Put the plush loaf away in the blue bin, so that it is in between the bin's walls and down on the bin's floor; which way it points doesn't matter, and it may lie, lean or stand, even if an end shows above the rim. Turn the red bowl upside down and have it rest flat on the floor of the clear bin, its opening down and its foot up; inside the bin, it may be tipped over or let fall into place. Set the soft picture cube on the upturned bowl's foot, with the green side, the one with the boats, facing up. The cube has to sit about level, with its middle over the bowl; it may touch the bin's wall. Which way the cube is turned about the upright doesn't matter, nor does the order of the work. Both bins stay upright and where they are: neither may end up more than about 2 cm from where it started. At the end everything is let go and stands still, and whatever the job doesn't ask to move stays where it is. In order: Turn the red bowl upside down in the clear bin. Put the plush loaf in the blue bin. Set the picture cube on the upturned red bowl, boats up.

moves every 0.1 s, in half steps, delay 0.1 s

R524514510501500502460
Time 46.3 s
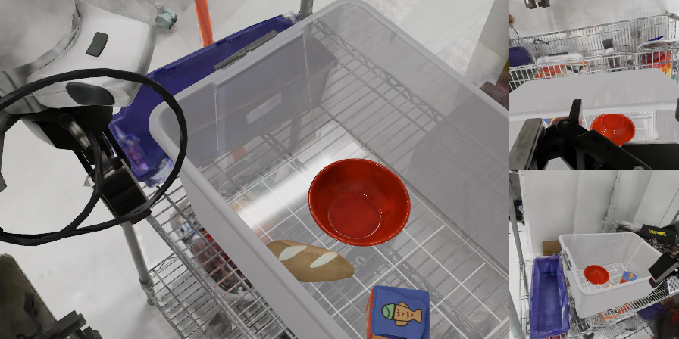C557 R467631328517599502448507585088e381537239

R548530521503498503460
R571542529507498506460
R586552533506496508461
R594556535508496508470
R593556539508496510479
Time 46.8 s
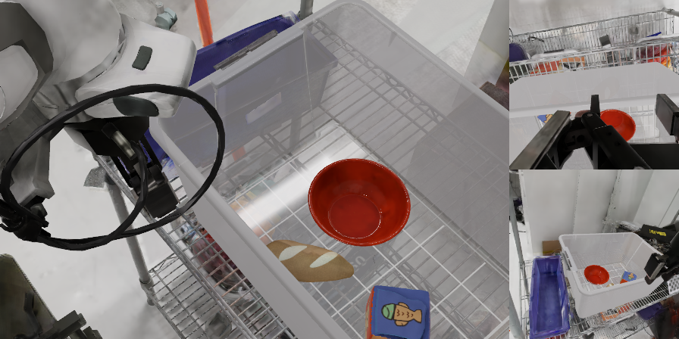C557 R475636331515599504448504585053e388537243

R591556540510496511488
R588554542512496511500
R589552540512494509500
R587552537512494509500
R588554535512494509500
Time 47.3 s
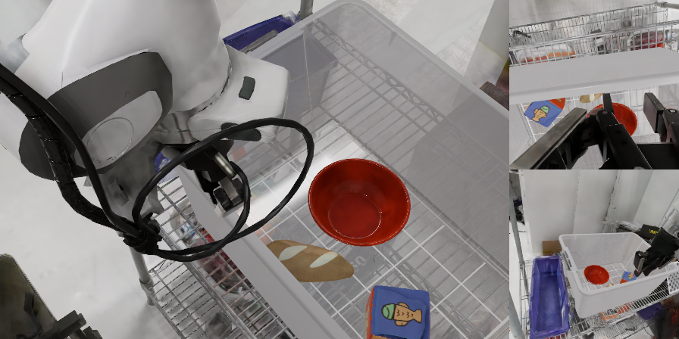C557 R490647336510599510446497584036e403539254

R588554535512496509500
R588556535512496509500
R588558533512496509500
R588558533514494510500
R589560531514494510500
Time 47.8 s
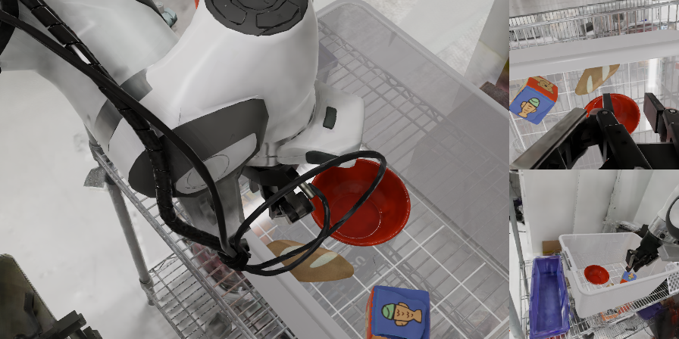C557 R505657340504599516445489583036e418544262

R591560532514496510500
R589560531512496509500
R589562531512496509500
R585562532512496509500
R583562532514496510500
